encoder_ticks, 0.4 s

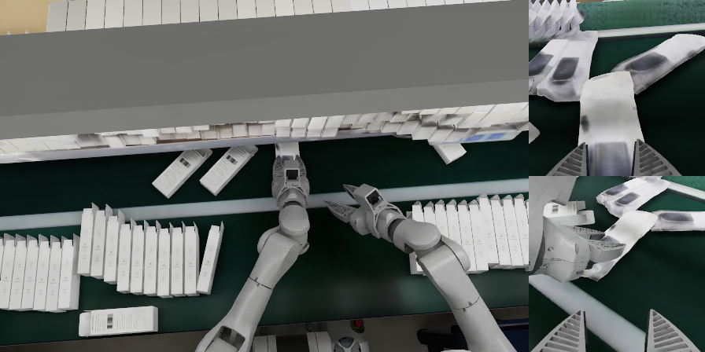R joints -69 -37 5 -142 29 -70 15, 455 -154 85, 58 40 -71, 57 -82 1, 60. L joints 48 -5 32 -96 -19 41 39, 604 -33 11, 81 -4 -59, -6 -100 0, 45. Camera 77 57 1313, 35 -1 -94, -7 -100 -2
1268,1627,2102,428,2379,1251,2224,60,2591,1987,2414,957,1836,2516,2491,45

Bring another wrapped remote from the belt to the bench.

1268,1627,2102,428,2379,1251,2224,62,2594,1988,2416,957,1839,2506,2489,80
